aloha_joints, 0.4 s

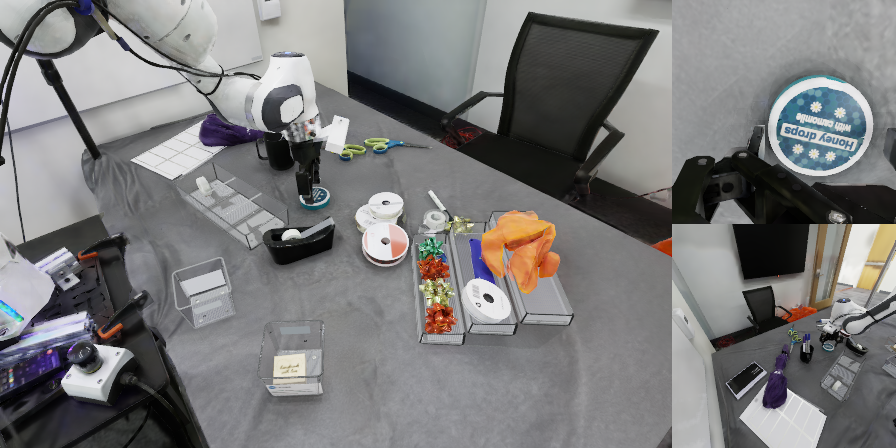R joints -25 48 24 -102 -35 144 -117, 648 -24 28, 2 -4 -100, -69 -73 1, 88. Camera 267 -737 620, 40 64 -66, 82 -57 -7
[-0.428, 0.834, 0.418, -1.774, -0.612, 2.506, -2.049, 1.00]

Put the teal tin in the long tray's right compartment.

[-0.397, 0.856, 0.377, -1.773, -0.662, 2.567, -2.017, 1.00]
